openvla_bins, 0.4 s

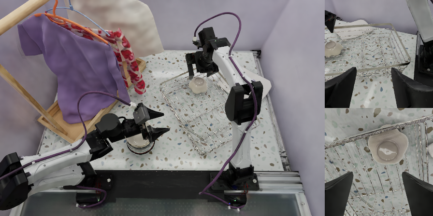R 175 -158 1020, -14 14 98, 97 -15 16, 86. L 5 49 777, 94 -31 15, 34 82 -46, 60. Camera 952, 0 -48 -87

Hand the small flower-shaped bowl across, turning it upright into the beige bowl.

131 125 135 129 135 122 255 128 128 128 128 128 128 179
